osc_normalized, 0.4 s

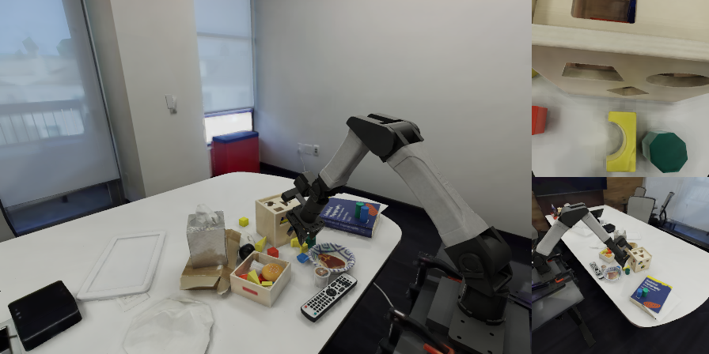R 464 -158 62, 48 -18 -86, -23 -97 7, 47. Camera 42 539 602, 61 -71 -36, -76 -65 -2

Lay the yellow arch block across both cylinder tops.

[0.042, -0.028, -0.088, 0.000, 0.000, 0.000, -0.25]
